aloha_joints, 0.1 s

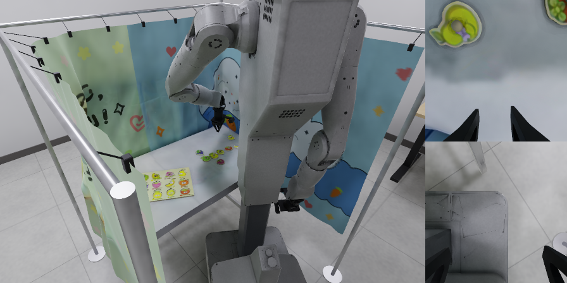R joints 22 0 0 39 0 6 0, 85 -210 -210, 39 0 -92, 0 -100 0, 89. L joints 39 24 -73 -58 -34 7 61, 562 112 78, -1 -1 -100, -87 49 0, 31. Torso joints -52. Base. Head 17 69. Camera -868 326 968, 82 -10 -56, -12 -99 0
[0.679, 0.411, -1.283, -1.009, -0.588, 0.120, 1.061, 0.34, 0.385, 0.005, 0.007, 0.679, -0.006, 0.103, -0.006, 0.99, -0.052, 0.000, 0.000, 0.000, 0.303, 1.203]

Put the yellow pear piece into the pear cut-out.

[0.691, 0.362, -1.300, -0.976, -0.603, 0.117, 1.067, 0.36, 0.385, 0.005, 0.007, 0.679, -0.006, 0.103, -0.006, 0.99, -0.052, 0.000, 0.000, 0.000, 0.303, 1.205]
